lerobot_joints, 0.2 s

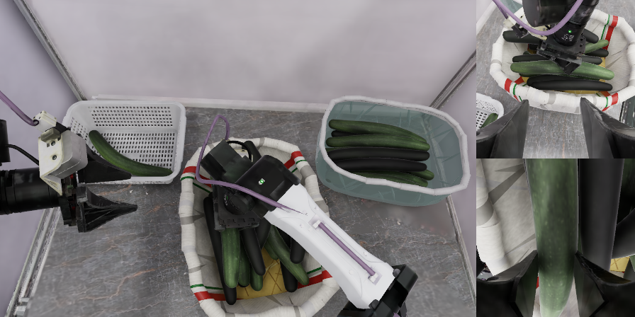R joints 46 124 132 -81 0 40, 292 34 202, 20 23 -95, 13 -97 -20, 35. L joints 6 88 118 -89 68 56, 279 190 414, 29 -90 -32, -95 -31 2, 53. Camera 70 20 888, 49 -1 -87, 0 -100 1
{"right_j1.pos": 45.6, "right_j2.pos": 123.6, "right_j3.pos": 132.2, "right_j4.pos": -81.1, "right_j5.pos": -0.2, "right_j6.pos": 40.1, "right_grip.pos": 40, "left_j1.pos": 6.1, "left_j2.pos": 88.2, "left_j3.pos": 118.5, "left_j4.pos": -88.9, "left_j5.pos": 67.8, "left_j6.pos": 56.2, "left_grip.pos": 62}

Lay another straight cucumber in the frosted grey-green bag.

{"right_j1.pos": 45.4, "right_j2.pos": 121.4, "right_j3.pos": 133.2, "right_j4.pos": -80.9, "right_j5.pos": -0.7, "right_j6.pos": 39.6, "right_grip.pos": 24, "left_j1.pos": 6.1, "left_j2.pos": 88.2, "left_j3.pos": 118.5, "left_j4.pos": -88.9, "left_j5.pos": 67.8, "left_j6.pos": 56.2, "left_grip.pos": 62}
